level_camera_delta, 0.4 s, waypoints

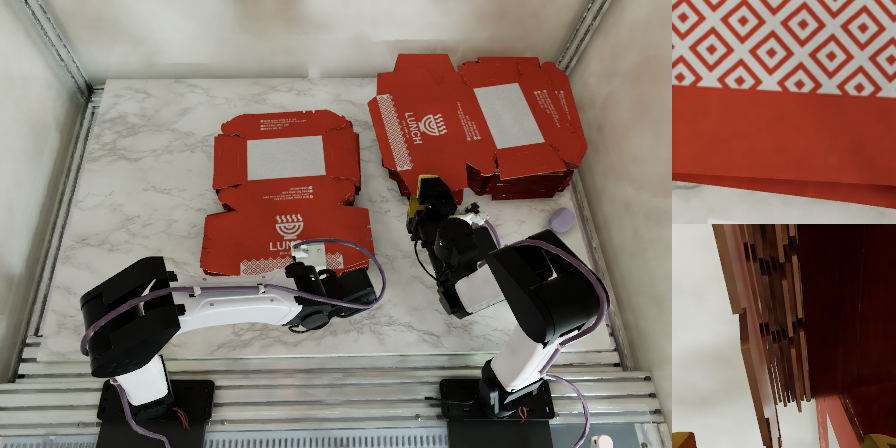R 178 843 516, -19 13 97, -11 98 -15, 53. L -33 906 327, -6 87 50, 99 0 12, 93. Camera 967, 1 89 46, 100 -2 0

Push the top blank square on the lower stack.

R500500500500500500499 L499501503502499499500
